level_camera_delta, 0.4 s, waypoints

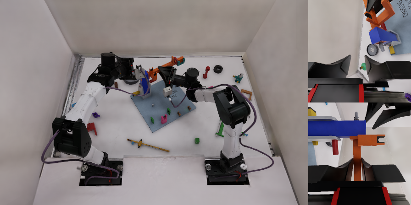R 21 754 634, -96 0 29, 0 -100 0, 24. L -130 692 615, 56 46 69, 11 79 -61, 50. Camera 950, -1 87 50, 100 1 0

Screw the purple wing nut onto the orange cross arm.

R492499493500496500476 L459522493466467483501
